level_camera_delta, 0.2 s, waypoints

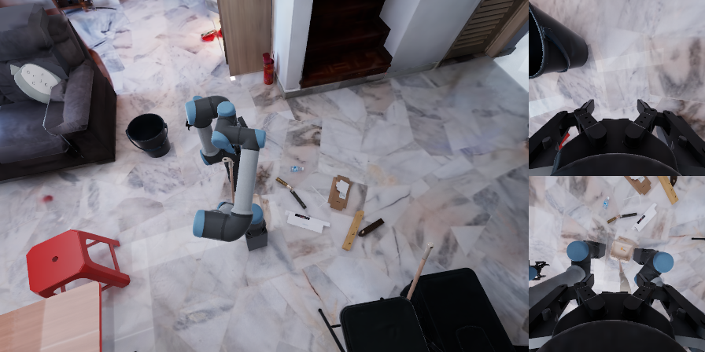R -157 1110 816, 1 100 4, 42 3 -91, 85. L -524 1558 1308, -26 96 -10, 95 27 15, 85. Camera 1923, 0 87 50, 100 0 0

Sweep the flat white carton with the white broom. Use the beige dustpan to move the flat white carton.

R611469577516526489501 L479531413483482495500
